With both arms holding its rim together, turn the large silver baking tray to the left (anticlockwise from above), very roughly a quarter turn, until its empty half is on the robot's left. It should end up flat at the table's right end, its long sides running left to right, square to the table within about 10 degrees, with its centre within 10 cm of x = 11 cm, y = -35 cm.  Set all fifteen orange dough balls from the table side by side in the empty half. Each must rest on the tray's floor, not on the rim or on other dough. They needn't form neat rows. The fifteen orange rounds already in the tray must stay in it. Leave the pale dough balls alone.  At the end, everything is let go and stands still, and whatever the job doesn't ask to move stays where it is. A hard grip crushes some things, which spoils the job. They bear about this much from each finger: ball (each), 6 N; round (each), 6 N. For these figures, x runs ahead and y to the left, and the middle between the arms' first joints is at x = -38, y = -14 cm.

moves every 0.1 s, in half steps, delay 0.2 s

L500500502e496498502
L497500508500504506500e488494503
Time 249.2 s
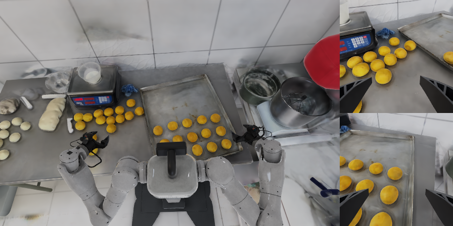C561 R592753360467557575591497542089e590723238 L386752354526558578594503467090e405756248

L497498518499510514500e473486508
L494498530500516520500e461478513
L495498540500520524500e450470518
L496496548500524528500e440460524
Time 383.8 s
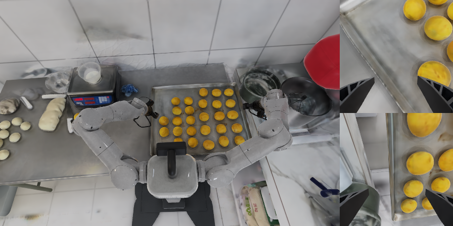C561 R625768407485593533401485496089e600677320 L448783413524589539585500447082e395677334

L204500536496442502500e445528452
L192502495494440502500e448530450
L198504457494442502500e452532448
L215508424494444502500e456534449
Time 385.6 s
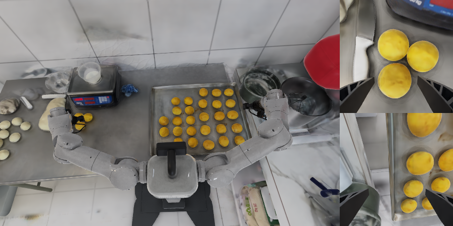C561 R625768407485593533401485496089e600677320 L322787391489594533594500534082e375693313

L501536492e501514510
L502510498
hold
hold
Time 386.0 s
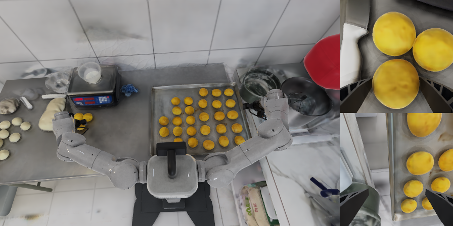C561 R625768407485593533401485496089e600677320 L322797390489594532594500534082e375697316

L500498504
hold
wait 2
L500500500500500500485
L500500500500500500485
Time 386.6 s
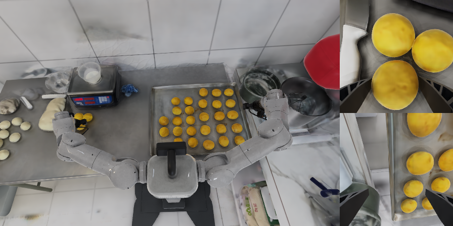C561 R625768407485593533401485496089e600677320 L322797390489594532594500534082e375697316

L500500500500500500491
hold
hold
hold
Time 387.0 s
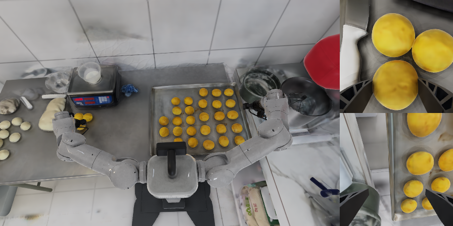C561 R625768407485593533401485496089e600677320 L322797390488594532594500534069e375697316

L500474500
L500448500
L508424507
L517418507
L515446511
L505478508
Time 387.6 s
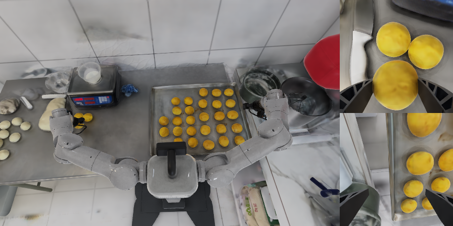C561 R625768407485593533401485496089e600677320 L324786390488595530594501534069e375692312

hold
hold
hold
hold
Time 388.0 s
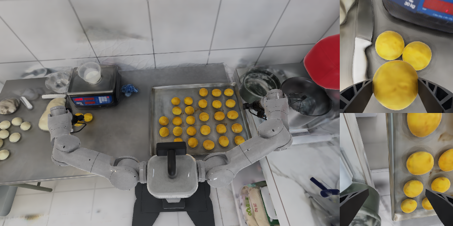C561 R625768407485593533401485496089e600677320 L324783391489594532594500534069e375690310

L513494517502504500500e502496504
L555476564504516504500e514484525
L623456624505534508500e532466555
L702448668505550510500e550456580
L776462673503562510500e569458597
L689486600502540504500e547476562
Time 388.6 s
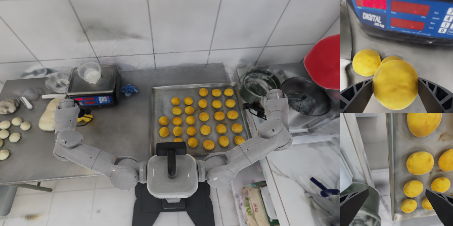C561 R625768407485593533401485496089e600677320 L341777407490593536598503519069e378686316

L725506573498544502500e557482566
L820524566496560504500e584486587
L761516544498548498500e567490565
L747536495494546498500e568500557
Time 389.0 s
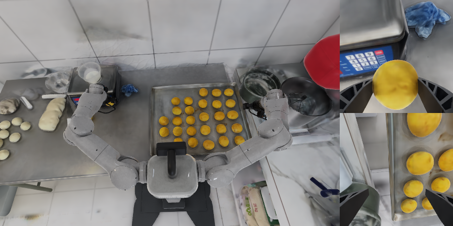C561 R625768407485593533401485496089e600677320 L389774430499592539598507484069e390681331

L800548464492556497500e587508567
L740536462492544495500e566506551
L685536442492534497500e557512538
L684532432492534495500e558512534
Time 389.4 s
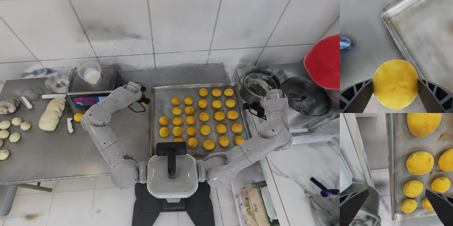C561 R625768407485593533401485496089e600677320 L445780430515593534587504450069e406680345

L666528428492532493500e552510530
L560514470498512498500e521506512
L515504493
hold
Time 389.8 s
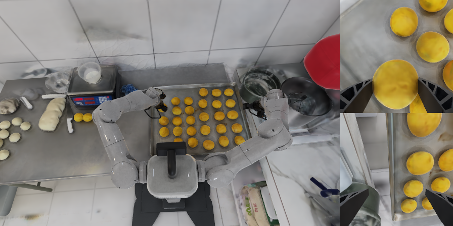C561 R625768407485593533401485496089e600677320 L475785419523594526575500434069e415682350

hold
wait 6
L500512500
L500524498
L498532498498500502500
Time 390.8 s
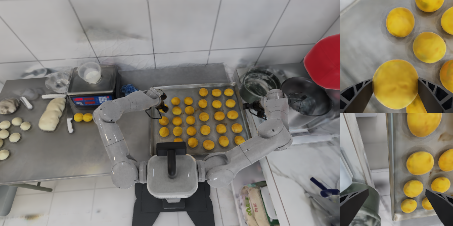C561 R625768407485593533401485496089e600677320 L477785418523594526575500434069e416682351

L498530500
L500530500
L498530500
L496526500
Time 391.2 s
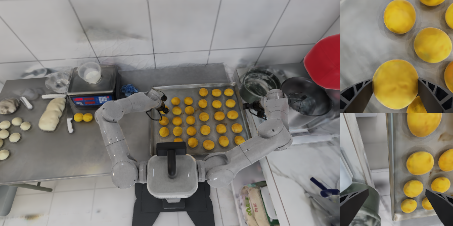C561 R625768407485593533401485496089e600677320 L477792418523594525575499434069e417686352

L496520502
L496516502e514498505
L496510502500500500513e514492503
L496502502500500502513
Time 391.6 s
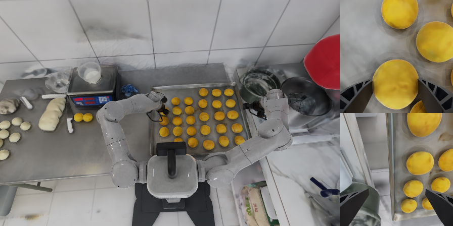C561 R625768407485593533401485496089e600677320 L477796418524594525575499434069e418687353

L496474502500498502508
L498448502
L488430505
L478430502
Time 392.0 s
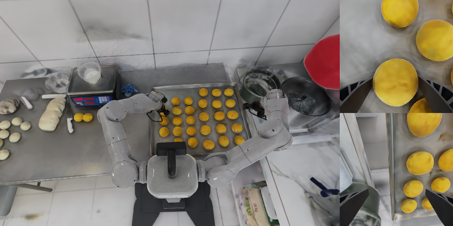C561 R625768407485593533401485496089e600677320 L477794417523594524575499434081e419685353

L482458503
L492484503
L496498500
L496500500
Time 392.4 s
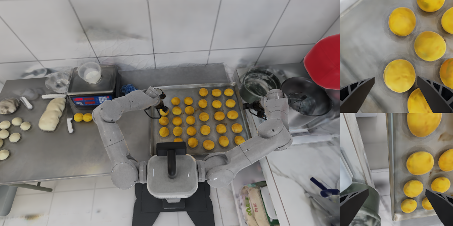C561 R625768407485593533401485496089e600677320 L475784418523594525575500434081e416679350

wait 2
L470496520502490500500e488502495
L393488564506462496500e461506485
L283480606512424495500e430512471
L175476612514394497500e405520453
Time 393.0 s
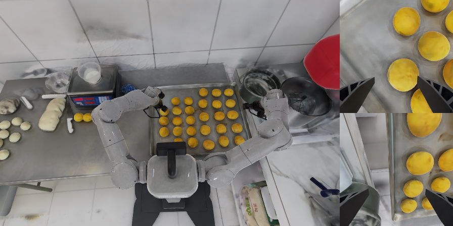C561 R625768407485593533401485496089e600677320 L469783421521594527579500439081e414680349

L281486560508432499500e438514467
L242494519508424499500e433518457
L141502471506390496500e414528437
L220506465504420500500e434524451
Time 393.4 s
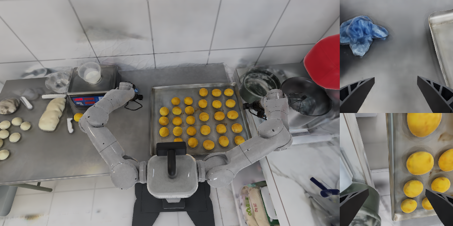C561 R625768407485593533401485496089e600677320 L419779438502591542600501492081e400683342

L261516422500428498500e446526450
L229524373498410496500e440532439
L295522396498438500500e455524453
L372520410498456498500e471518464
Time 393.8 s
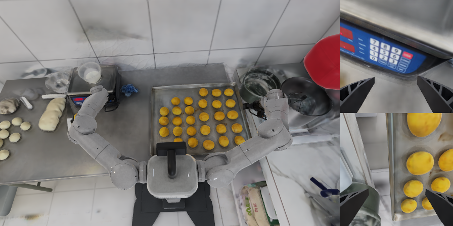C561 R625768407485593533401485496089e600677320 L360781426477590536585500553081e387687332

L405512427500462496500e478512472
L434510447500478500500e485508481
L489500491
L502498504
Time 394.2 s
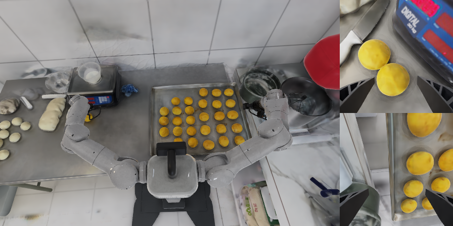C561 R625768407485593533401485496089e600677320 L332785407468591526563500578081e380692324

hold
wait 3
L500524502e505512512
L500570504e510534529
L502586496e510542531
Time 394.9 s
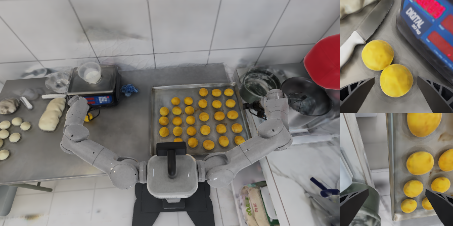C561 R625768407485593533401485496089e600677320 L331786407468591526562499578081e380692324

L503554490e505526516
L500516496
hold
hold
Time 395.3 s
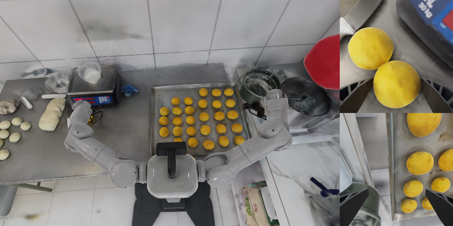C561 R625768407485593533401485496089e600677320 L331797407468591526562500578081e381697328

hold
hold
L502500500498500498486
L502500500500500498486
L500500500500500500492
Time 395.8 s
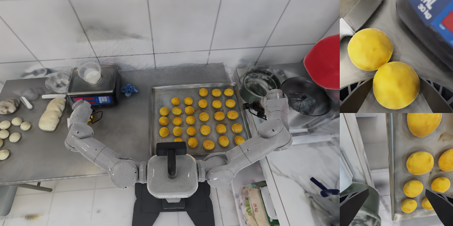C561 R625768407485593533401485496089e600677320 L331797407468591526562500578078e381697328

hold
hold
hold
L500474498
